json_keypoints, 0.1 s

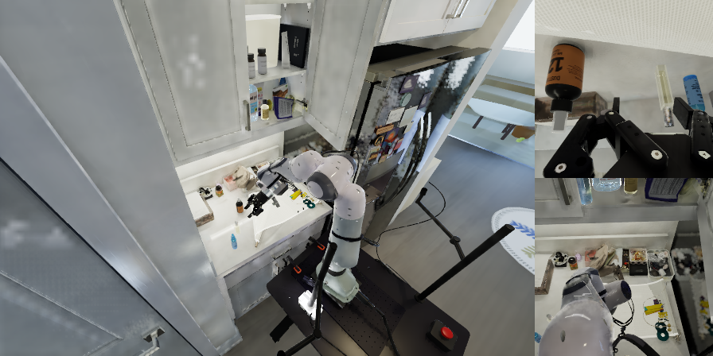R 526 150 100, 23 71 -67, -94 33 3, 69. Camera -170 600 1099, 56 -49 -66, -66 -75 0
{"arm": {"points": [498.6, 64.7, 180.4, 567.5, 135.2, 98.8, 483.7, 164.5, 101.8]}}

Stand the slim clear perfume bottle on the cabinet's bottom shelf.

{"arm": {"points": [480.4, 75.6, 188.1, 547.2, 149.8, 108.3, 462.7, 175.1, 109.9]}}
